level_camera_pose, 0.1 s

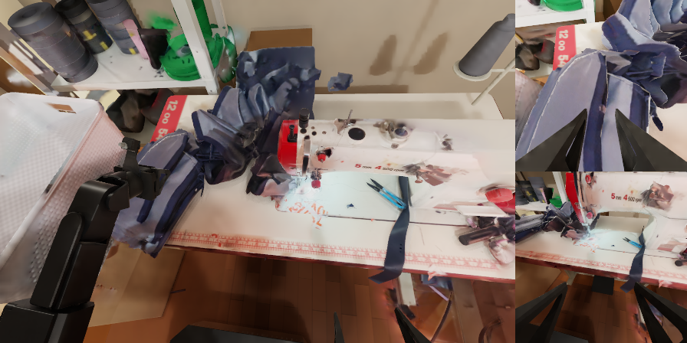R 129 482 -31, -6 38 92, 100 0 7, 99. L -320 507 290, 19 70 69, 96 0 -27, 42. Camera 592, -10 87 47, 99 12 0
R532621242494538592600500507099 L420627322519570569596500473042

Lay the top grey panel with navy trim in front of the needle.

L421626323520570569596500472041
